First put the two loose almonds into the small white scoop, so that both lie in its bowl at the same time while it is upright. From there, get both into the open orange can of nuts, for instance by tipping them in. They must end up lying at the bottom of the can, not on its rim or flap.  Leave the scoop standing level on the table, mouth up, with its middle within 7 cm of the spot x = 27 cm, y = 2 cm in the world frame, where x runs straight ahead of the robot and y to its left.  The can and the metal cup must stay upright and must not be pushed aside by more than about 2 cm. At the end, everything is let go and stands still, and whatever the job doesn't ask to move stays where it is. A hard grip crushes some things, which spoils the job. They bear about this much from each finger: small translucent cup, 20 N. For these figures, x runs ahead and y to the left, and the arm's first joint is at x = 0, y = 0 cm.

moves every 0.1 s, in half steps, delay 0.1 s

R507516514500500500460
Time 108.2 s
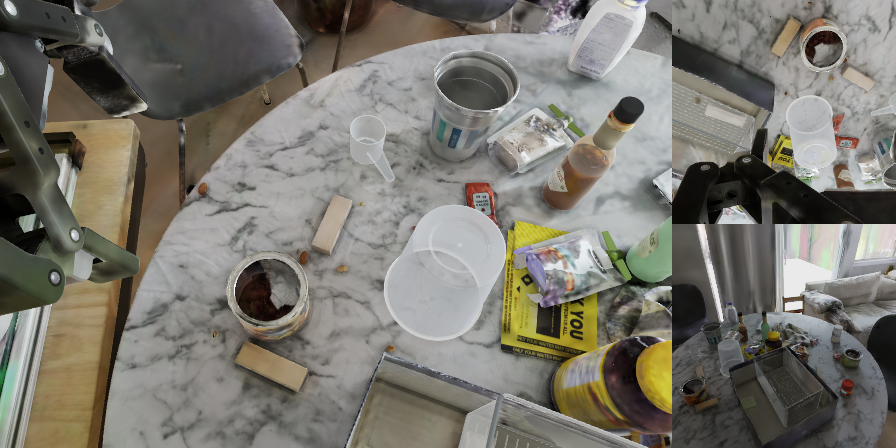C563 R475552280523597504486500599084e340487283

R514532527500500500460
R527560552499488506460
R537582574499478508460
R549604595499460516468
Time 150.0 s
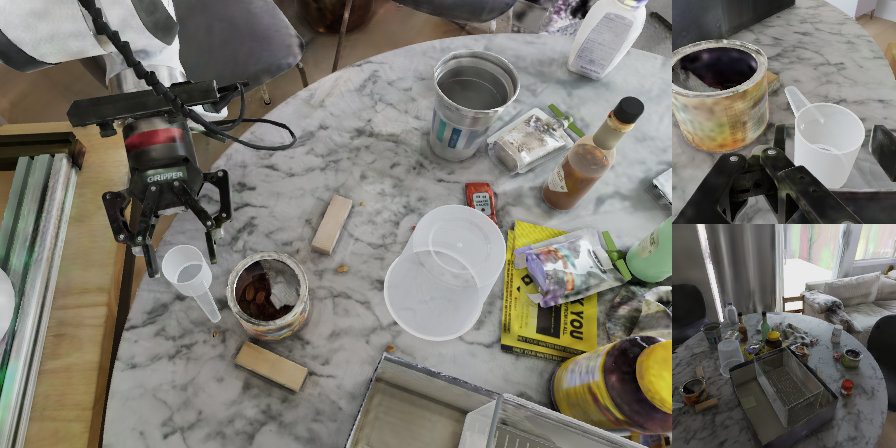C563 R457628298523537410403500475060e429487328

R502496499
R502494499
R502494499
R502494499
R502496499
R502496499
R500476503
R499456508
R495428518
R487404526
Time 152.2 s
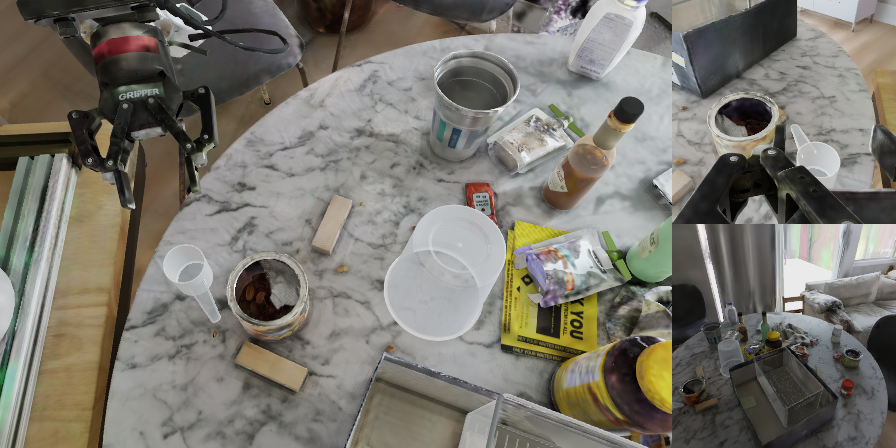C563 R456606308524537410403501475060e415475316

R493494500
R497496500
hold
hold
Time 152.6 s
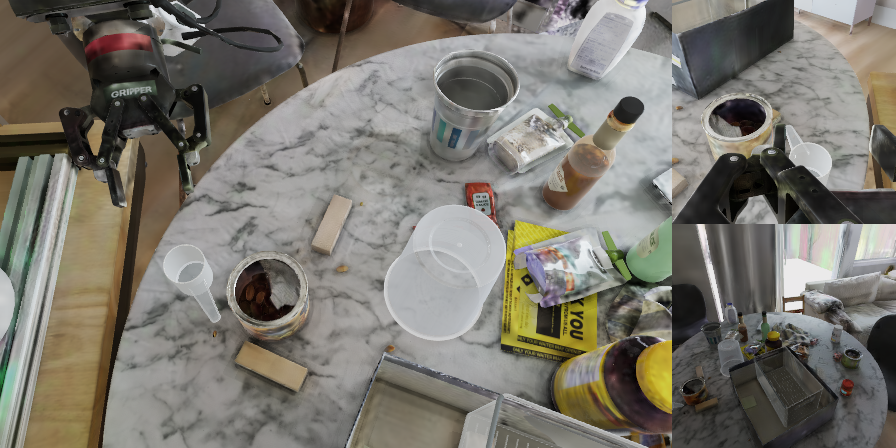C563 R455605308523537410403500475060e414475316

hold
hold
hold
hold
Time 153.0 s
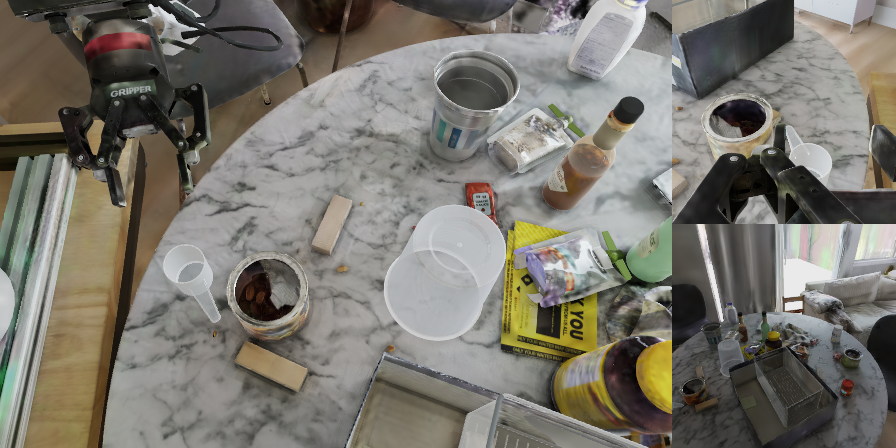C563 R455605308523537410403500475060e414475315

hold
hold
hold
hold
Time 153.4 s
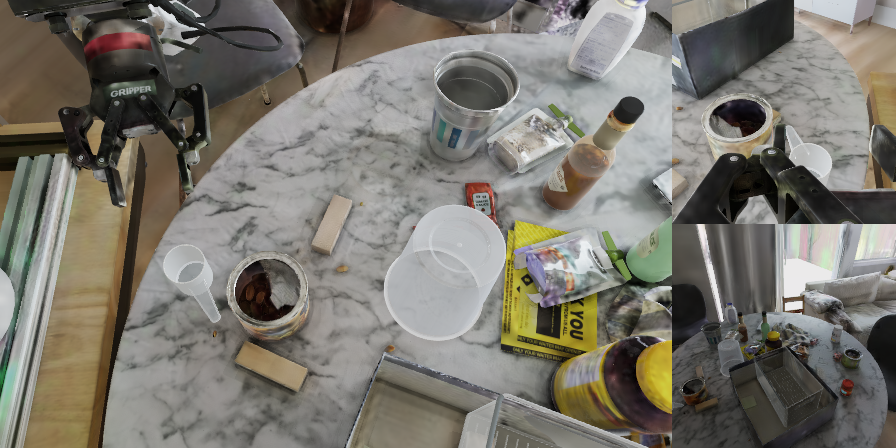C563 R455605308523537410403500475060e414475315

hold
hold
hold
hold
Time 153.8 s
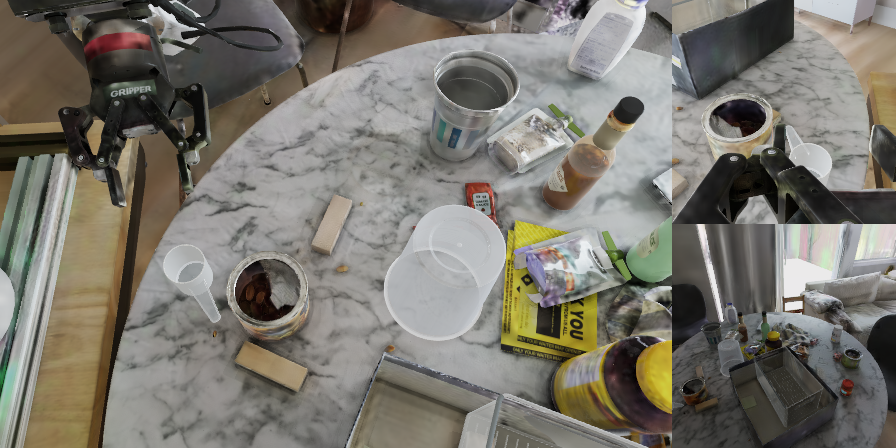C563 R455605308523537410403500475060e414475315

done
